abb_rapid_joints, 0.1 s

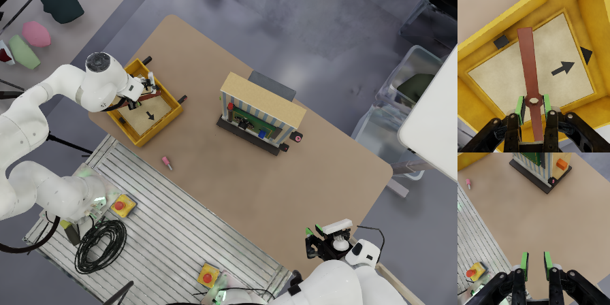R joints -54 -38 28 -132 49 91 -86, 424 -386 307, 20 48 -86, 81 -58 -14, 23. L joints 5 -14 -2 -144 -1 131 39, 437 424 84, -1 -1 -100, -58 -82 1, 28. Camera 361 -111 1267, 11 8 -99, 59 -81 0
T_ROB_R: MoveAbsJ [-54.0,-37.5,28.5,-131.6,48.5,91.1,-86.1], vmax, fine, tool0;
T_ROB_R: g_MoveTo 23.0;
T_ROB_L: MoveAbsJ [4.5,-14.4,-1.8,-144.3,-0.8,130.5,39.0], vmax, fine, tool0;
T_ROB_L: g_MoveTo 27.9;

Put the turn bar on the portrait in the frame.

T_ROB_R: g_MoveTo 22.9;
T_ROB_L: MoveAbsJ [4.6,-13.8,-1.8,-144.4,-0.6,131.4,39.1], vmax, fine, tool0;
T_ROB_L: g_MoveTo 0.0;
